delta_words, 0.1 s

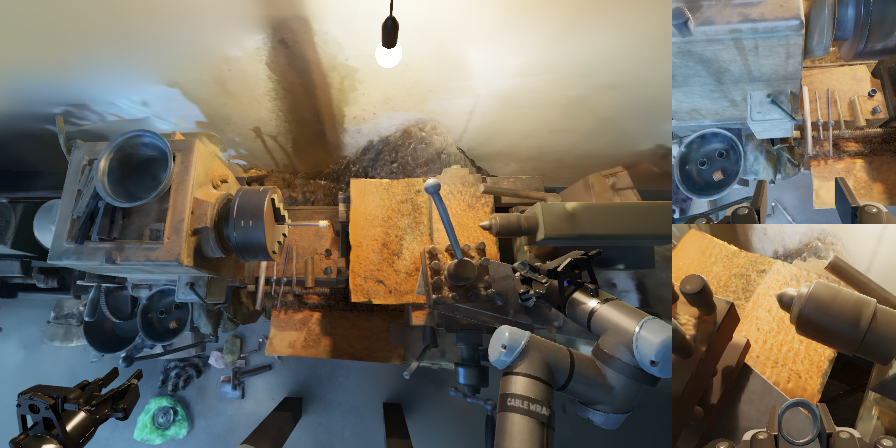R 351 827 85, -23 84 49, 91 1 42, 29. L -495 664 -134, 1 88 48, 100 2 -6, 49. Camera 1051, -11 97 24, 99 11 0

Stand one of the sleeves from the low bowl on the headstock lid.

R left 49 up 101 away 13 tipnear 1 ccw 6 tipleft 1 close 29 L left 36 down 59 away 9 cw 4 open 1
